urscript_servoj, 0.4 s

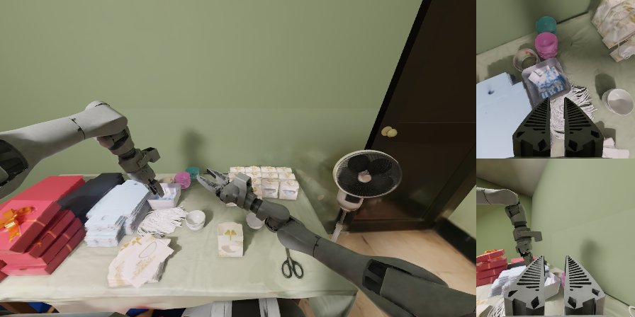R joints -44 -23 -54 -75 40 25 21, 459 167 216, 51 84 20, 85 -52 0, 53. L joints -5 61 69 -80 -50 78 -33, 463 392 112, 26 -11 -96, -41 -91 -1, 35. Base. Camera -126 24 599, 89 0 -46, 0 -100 0
servoj([-0.7686, -0.4069, -0.9439, -1.3074, 0.6903, 0.4438, 0.3611]) # right
rq_move(143) # right
servoj([-0.0871, 1.0669, 1.2093, -1.3996, -0.8643, 1.3573, -0.5762]) # left
rq_move(180) # left
set_base([0.000, 0.000, 0.0000])

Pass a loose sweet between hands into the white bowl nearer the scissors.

servoj([-0.7685, -0.4067, -0.9464, -1.3143, 0.6898, 0.4462, 0.3571]) # right
rq_move(159) # right
servoj([-0.0988, 1.0699, 1.2325, -1.3977, -0.8885, 1.3500, -0.5605]) # left
rq_move(181) # left
set_base([0.000, 0.000, 0.0005])
